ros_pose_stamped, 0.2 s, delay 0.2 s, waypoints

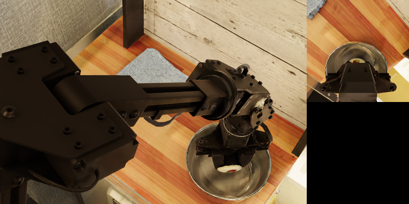R 305 -79 36, 1 1 -100, 69 -73 0, 24. Camera 22 -169 612, 42 33 -84, 62 -78 0
pose: {position: {x: 0.3046, y: -0.0795, z: 0.0358}, orientation: {x: -0.929, y: -0.369, z: -0.004, w: 0.003}}
gripper: {position: 0.0238}

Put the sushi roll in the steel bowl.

pose: {position: {x: 0.3011, y: -0.0811, z: 0.0235}, orientation: {x: -0.932, y: -0.362, z: 0.009, w: 0.006}}
gripper: {position: 0.0434}
